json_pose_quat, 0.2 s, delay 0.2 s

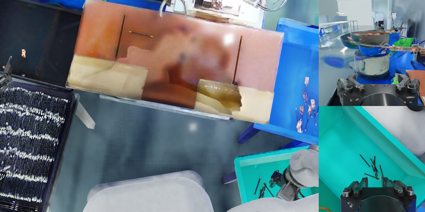R 89 -436 -202, -13 5 -99, 71 70 -6, 28. L 541 326 154, 93 -25 -27, -26 -96 -1, 88. Camera 85 -47 1136, 25 -4 -97, -15 -99 0
{"right": {"position": [0.089, -0.436, -0.202], "rotation": [0.072, -0.384, -0.920, 0.002], "gripper": 0.028}, "left": {"position": [0.541, 0.326, 0.154], "rotation": [0.078, 0.790, -0.107, 0.599], "gripper": 0.088}}

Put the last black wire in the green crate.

{"right": {"position": [0.103, -0.428, -0.176], "rotation": [0.071, -0.386, -0.920, 0.002]}}
